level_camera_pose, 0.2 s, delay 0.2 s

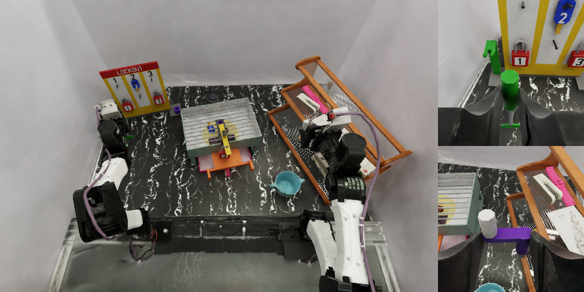R 292 660 459, -17 16 97, 98 1 17, 57. L -416 754 590, -32 10 94, 95 2 32, 18. Camera 962, -2 86 52, 100 2 0
R573665365483516597598501517057 L396688397468510594595502532018

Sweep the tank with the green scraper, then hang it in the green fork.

R573665365483516597598501517016 L386688402473501596596500527000
